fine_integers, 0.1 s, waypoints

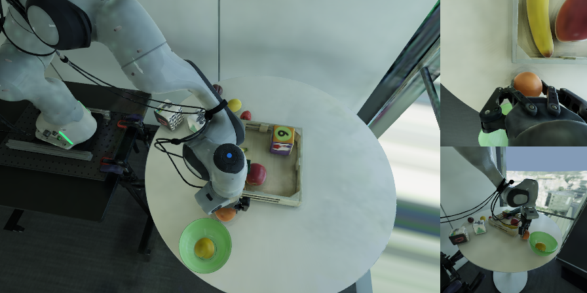R 616 -210 32, 0 0 -100, 100 2 0, 69. Camera 638 -479 874, -8 51 -86, 99 17 1
61576,-21027,3246,22029,22385,89,6875

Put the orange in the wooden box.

61621,-20722,7519,21978,22454,38,2893
